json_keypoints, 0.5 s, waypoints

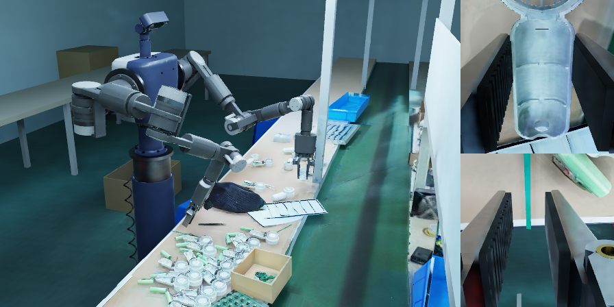R 282 -250 57, -44 0 -90, -3 -100 2, 17. L 600 269 80, -1 -2 -100, 98 20 -1, 29. Camera 948 -1613 872, -32 88 -34, 94 34 0
{"right": {"points": [334.9, -249.9, 164.1, 282.1, -231.2, 56.3, 281.0, -268.7, 56.9]}, "left": {"points": [600.8, 271.0, 199.7, 623.4, 273.7, 79.4, 575.8, 264.2, 80.0]}}

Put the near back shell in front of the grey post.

{"right": {"points": [327.0, -253.7, 136.8, 277.1, -232.0, 28.0, 275.9, -271.8, 27.9]}, "left": {"points": [569.4, 314.9, 201.7, 583.8, 297.8, 81.7, 553.9, 330.7, 81.7]}}
